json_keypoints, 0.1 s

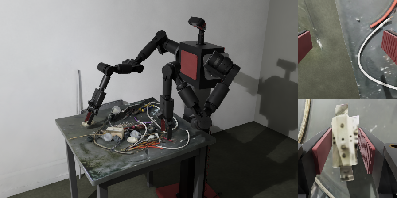R 715 -27 63, 47 11 -88, 22 -97 -1, 35. L 372 453 132, -1 -3 -100, -3 -100 3, 86. Camera 939 1739 850, -32 -88 -34, -94 34 0
{"right": {"points": [659.1, -40.2, 168.2, 708.9, 0.2, 63.1, 721.2, -53.4, 62.8]}, "left": {"points": [372.9, 456.0, 251.5, 370.4, 399.9, 133.0, 373.1, 505.4, 130.1]}}

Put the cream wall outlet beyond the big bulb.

{"right": {"points": [658.7, -40.4, 162.6, 709.1, -3.3, 57.4, 719.9, -50.3, 57.0]}, "left": {"points": [373.1, 456.1, 251.5, 370.4, 399.9, 133.0, 373.3, 505.5, 130.0]}}
